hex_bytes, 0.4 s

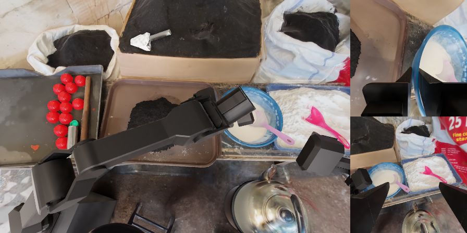R 311 357 92, 19 66 73, 97 1 -26, 86. L 133 536 213, 39 83 41, 88 -46 9, 5. Camera 628, 0 92 38, 100 0 0

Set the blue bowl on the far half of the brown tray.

8008008008008008000008807707DA800800800FFF
